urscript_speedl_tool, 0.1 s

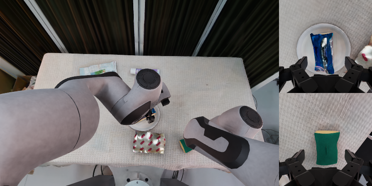R 246 780 89, -17 98 -7, 38 0 -92, 85. L 14 748 214, -2 100 1, 38 2 -92, 80. Camera 846, -1 93 37, 100 1 0

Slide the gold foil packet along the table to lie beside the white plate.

speedl(in_tool([0.109, 0.012, -0.093, 0.00, 0.00, 0.00]), a=5) # right
rq_move(1) # right
speedl(in_tool([0.063, 0.138, 0.010, 0.02, 0.06, 0.39]), a=5) # left
rq_move(15) # left
